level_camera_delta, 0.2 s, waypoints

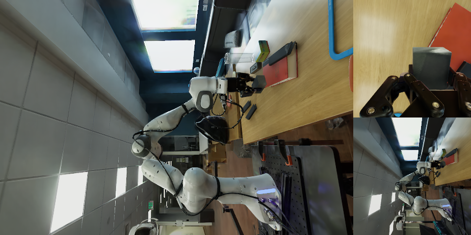R 799 376 -401, 1 100 1, 19 1 -98, 58. Camera 516, 96 -4 -28, 4 100 0

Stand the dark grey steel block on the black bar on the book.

R482489446498519501460
